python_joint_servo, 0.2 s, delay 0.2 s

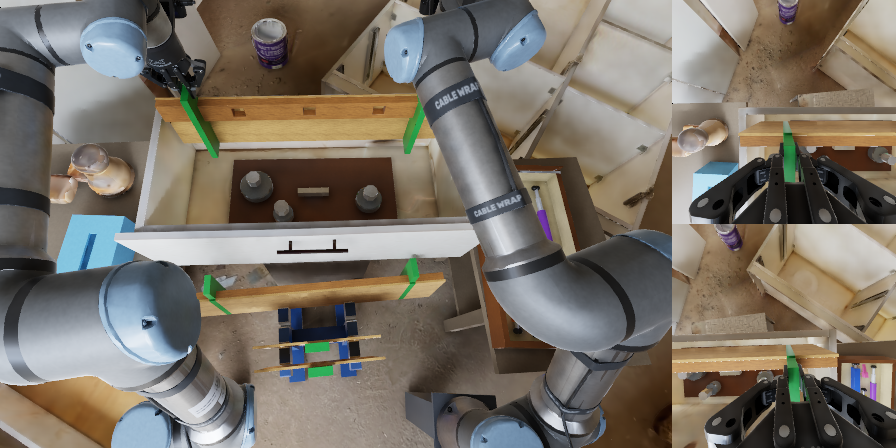R joints -67 -122 -46 -96 88 18, 734 -190 867, 11 1 -99, 8 -100 0, 18. L joints -79 -112 -60 -92 89 7, 691 344 863, 10 1 -99, 7 -100 0, 18. Camera 148 6 1476, 37 -1 -93, 4 -100 2
right.servo_j([-1.168, -2.123, -0.800, -1.681, 1.537, 0.318])
right.gripper.move(0.018)
left.servo_j([-1.371, -1.960, -1.051, -1.602, 1.559, 0.117])
left.gripper.move(0.018)

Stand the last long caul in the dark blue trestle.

right.servo_j([-1.156, -2.053, -0.861, -1.694, 1.534, 0.330])
right.gripper.move(0.000)
left.servo_j([-1.367, -1.894, -1.091, -1.625, 1.558, 0.122])
left.gripper.move(0.000)
